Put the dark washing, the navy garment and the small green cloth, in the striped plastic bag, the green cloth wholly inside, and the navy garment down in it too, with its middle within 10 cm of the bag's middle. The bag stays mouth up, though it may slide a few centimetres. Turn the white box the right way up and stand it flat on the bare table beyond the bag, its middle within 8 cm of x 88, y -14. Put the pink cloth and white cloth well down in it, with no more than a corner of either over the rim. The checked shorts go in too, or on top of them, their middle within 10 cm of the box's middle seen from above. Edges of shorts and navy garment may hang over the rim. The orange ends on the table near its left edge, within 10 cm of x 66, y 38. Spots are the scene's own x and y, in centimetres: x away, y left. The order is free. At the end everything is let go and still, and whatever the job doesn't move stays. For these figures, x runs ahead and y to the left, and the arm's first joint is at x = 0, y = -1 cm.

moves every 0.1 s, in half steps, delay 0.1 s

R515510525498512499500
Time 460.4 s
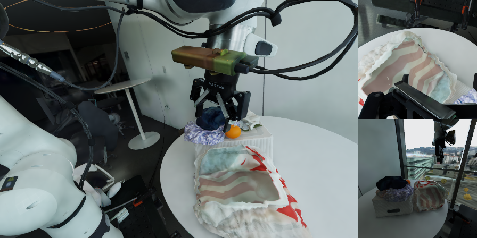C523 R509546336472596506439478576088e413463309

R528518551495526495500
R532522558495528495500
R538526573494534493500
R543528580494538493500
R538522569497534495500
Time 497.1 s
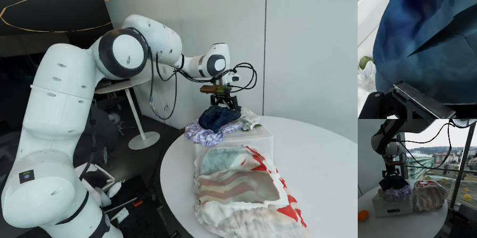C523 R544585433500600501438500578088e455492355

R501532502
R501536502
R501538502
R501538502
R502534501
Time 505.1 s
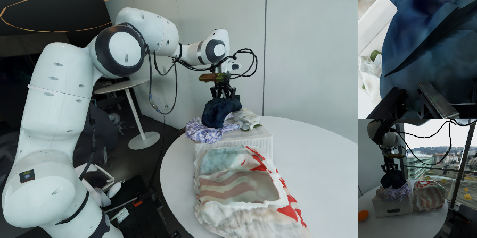C523 R544569433499600500438500579049e454490354

R491362449
R488362439
R490400453
R492442471
R495478487499494498490
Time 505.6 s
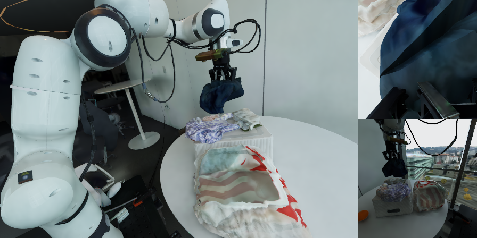C523 R543546424500600500440500580049e451484349

R497498497500494500490
R498502499500494500490
hold
hold
hold
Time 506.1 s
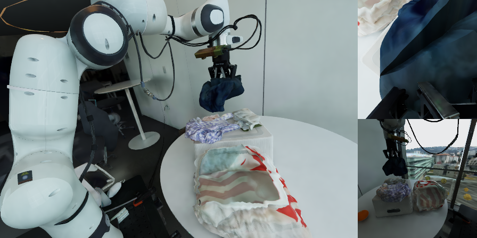C523 R543544424500600500438500579049e450483348

hold
hold
hold
hold
hold
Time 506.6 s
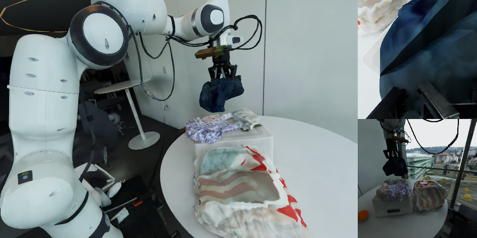C523 R543544423500600500438500578049e449482347

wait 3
R491500471
R483504442500498500490
R475506418
R476504432
R472502425
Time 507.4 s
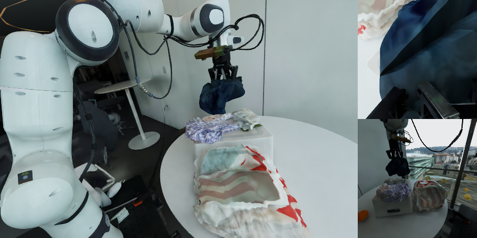C523 R542545417500600499437501578049e446479344

R469504421504496499490
R467508412
R474506432
R471506429
R471504427501496498490
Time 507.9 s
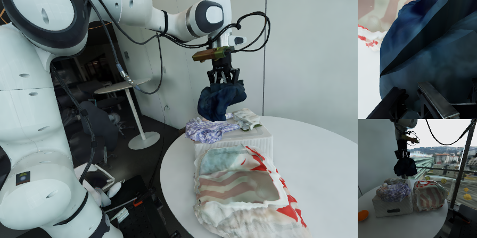C523 R537546402499600499436500577049e438472335

R471506419
R477502436
R478502431
R479502427501496496490
R478502415501494496490
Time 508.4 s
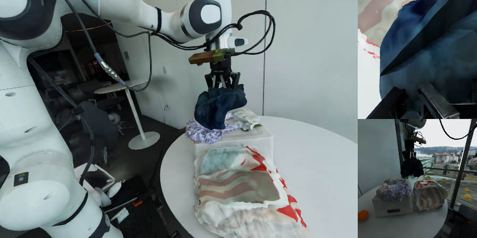C523 R532547389498600500436499577049e431467328

R485500434501496496490
R484498430501496496490
R483498426499496496490
R480500416498494494490
R489498433498496494490
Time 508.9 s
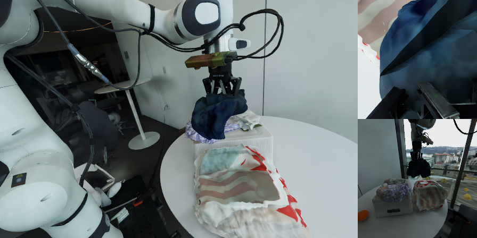C523 R528549376497600501434498575049e424465321

R488502431498496494490
R487506427498496494490
R489508424498496494490
R489526426498496492490
R490542430498496492490
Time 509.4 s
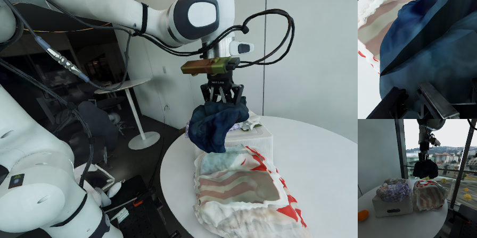C523 R524551362497600501433497574049e417464315

R495538448498496492490
R499554465497496495490
R505564478497498495490
R511568485497498495490
R516578490497498495490
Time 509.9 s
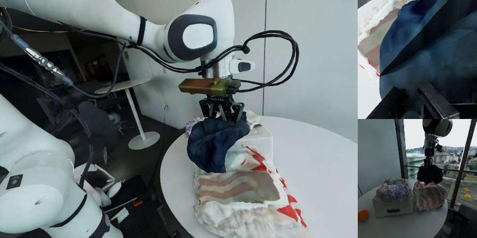C523 R520563354498600502432497574049e414463312

R521584493497498495490
R523590494497498495490
R524564496
R524564498
R527566499
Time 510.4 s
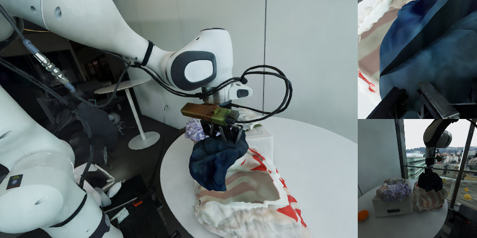C523 R519579353498600501432498573049e418464314

R527578499
R525562502
R525568502
R526572506
R526582506
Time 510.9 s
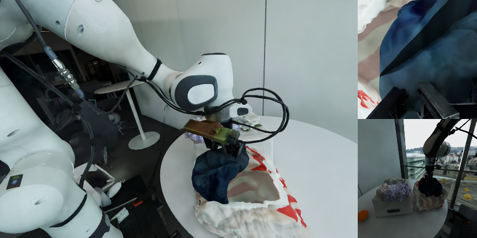C523 R519593352499600500432500573049e425465318

R526564506
R526564506
R526558506
R527556508
R525552508
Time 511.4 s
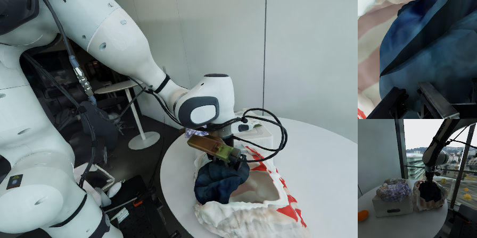C523 R520605352499600500432500573049e432467323

R525540508
R523532510
R523526510
R523522510
R522522513
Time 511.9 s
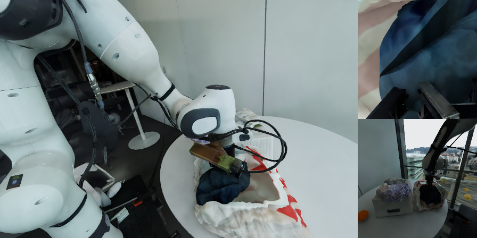C523 R520612352499600499432500573049e437469326

R522522513
R522522513
R520520513
R520514513501500498530
R520508513501500498530
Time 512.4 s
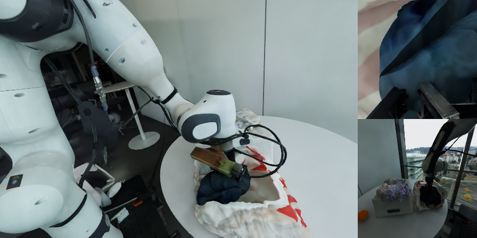C523 R520616351499600499432500573049e439470327

R522504513501500498530
R520502513502500499523
R520502513502500499513
R520502511
R516504506
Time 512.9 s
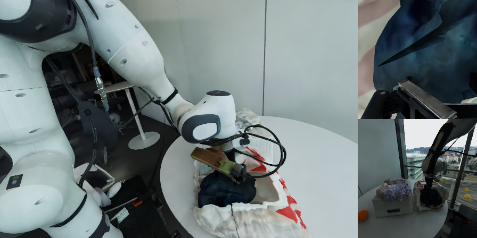C523 R521616353500600500432500573079e440471328

R513504503
R506504500
hold
hold
hold
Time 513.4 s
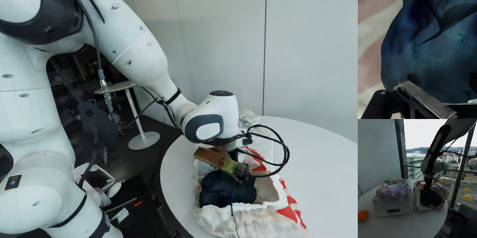C523 R523617353500600500432500573079e442471328

R496498501
R496498499
R496498499
R496498499
R496498499
R496498499
R496498499
R496498499
R496498499
R496498499
R496498499
R496498499
R498498499
R498498501
R498496501
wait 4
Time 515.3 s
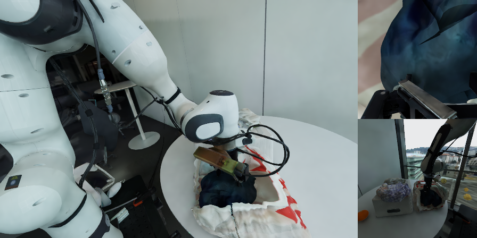C523 R523617353500600500432500573079e441471328

R498458499
R498414499
R499372498
R503346495
R508340498
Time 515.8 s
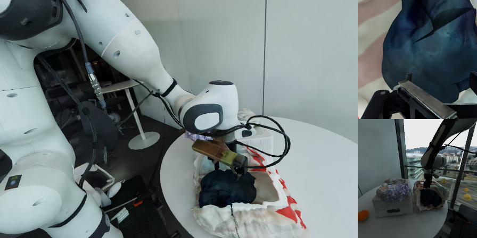C523 R522606354499600501431498573079e435468325

R510346499
R520368511495502495500
R529386524495500495500
R545410546494494493500
R560428565494486493500
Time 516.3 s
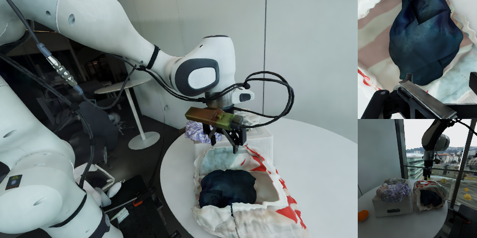C523 R522579357500600504430497571079e421464316

R570452577494482491500
R575472582494482491500
R576488577494482493500
R580498578494482493500
R583500580495482495500
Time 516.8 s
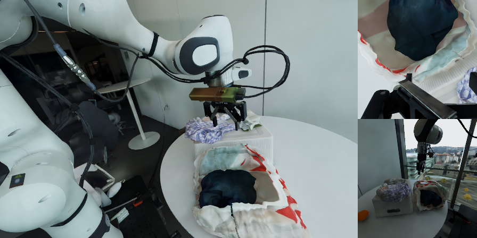C523 R529569371505600505423501563079e423465319

R582498584497482495500
R581498589497482495500
R581498590497482495500
R579498591499482496500
R580498593499482496505
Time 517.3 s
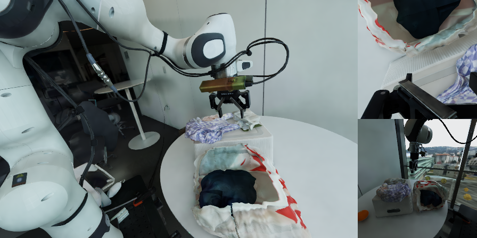C523 R539566385509599505416505554079e432468327

R580500593499482496505
R580500593498482494500
R580502595498482494500
R581502597498482494500
R580504595499482496500
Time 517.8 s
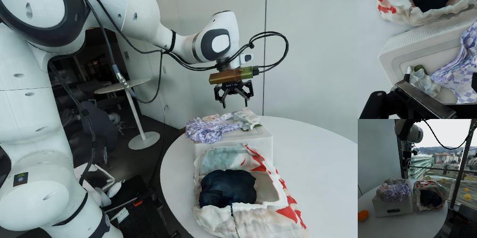C523 R549562400512599507410507543084e440472335

R581504597499482496500
R581504597501482496500
R578506593500484494500
R564512572499488496500
R558514564499490496500
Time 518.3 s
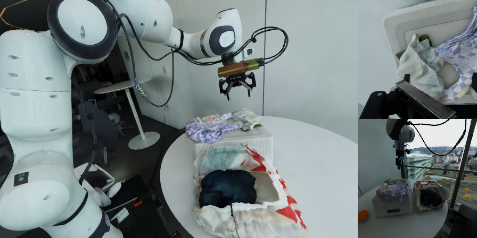C523 R558559415514598510406510533084e449479342

R554516556499490496500
R551514553499492496500
R546516548499492498500
R540518541498494499500
R536518536
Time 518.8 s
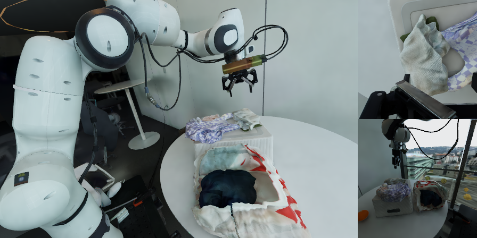C523 R564557422515598511405512527084e454485347

R535520532498496499500
R533520531
R533522531499496498500
R530522529
R527522524
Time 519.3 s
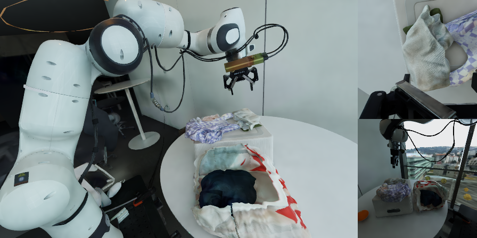C523 R566557426516598512404512525084e457489349

R523524519
R521524515
R518524512
R515524511
R515522511
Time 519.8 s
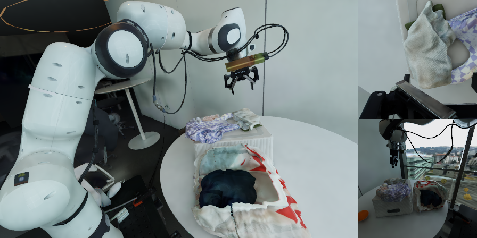C523 R568557428516598512404512524084e459492351

R512516507
R507508504
hold
R499494498
R497494497
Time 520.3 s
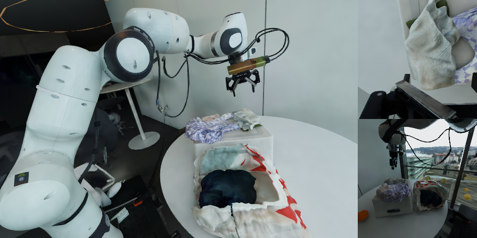C523 R570560429516598512404513524084e461495352

R497496497
R497500495
R497500495
R497500495
R497500495
R497500495
R497500495
R497500495
R497500495
R497500497
R497500497
hold
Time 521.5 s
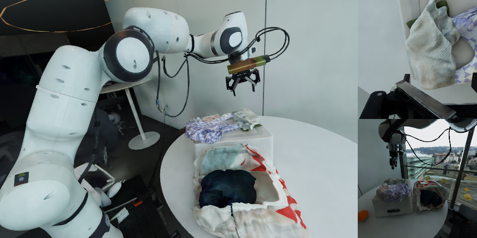C523 R570560429516598512404513524084e461494352

hold
hold
hold
hold
hold
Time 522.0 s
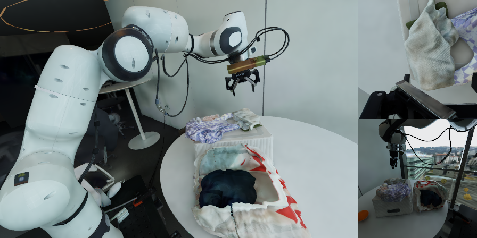C523 R569559429515598511404512524084e461494352

R496526517500492508500
R493550535500484516500
R492558541501480518500
R503576551505480517500
R511586551506482517500
R515572542507486513500
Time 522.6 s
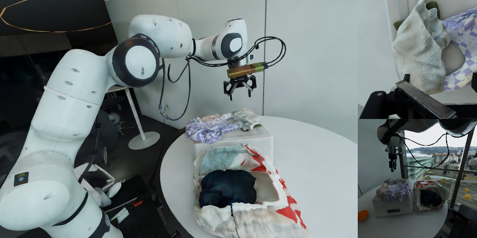C523 R565567432507599509402505518084e463499354

R518576537508490508500
R519580532507492504500
R516560529509494502500
R518564530508494500500
R518562530508496500500
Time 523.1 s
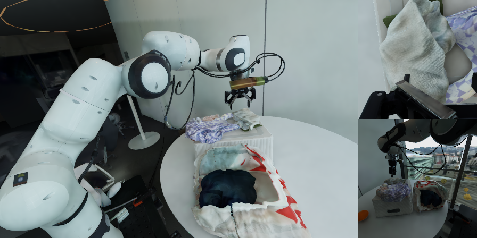C523 R566582435502600509401501515084e468508357

R518564528508496500500
R517548527508496500500
R515544527510496499500
R515538527510496497500
R515534525510496497500
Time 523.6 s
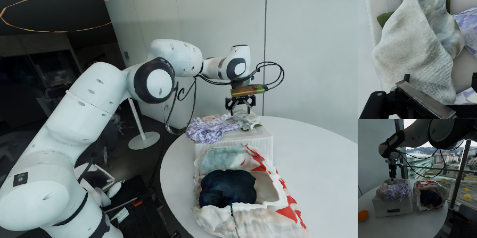C523 R566590436502600509401500515084e469512358

R512534524508496500500
R509528520508496500500
R510526522508496500500
R510526522508496500500
R510528522508496500500
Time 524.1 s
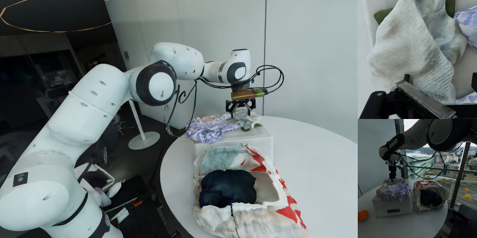C523 R567594437502600510401500515084e470514359

R510532522508496500500
R509530520508496500500
R509530520506496500460
R509528518506496500460
R507530519506496500460
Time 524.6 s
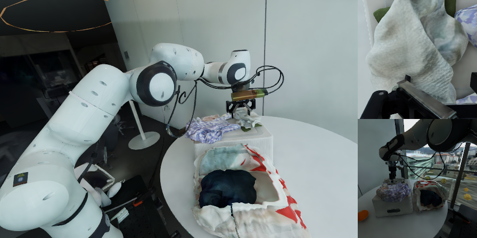C523 R567595437503599510401501515077e470514359

R505532517506496500460
R504534515505496503460
R504532515505496503460
R502530514505496503460
R503528512505496503462
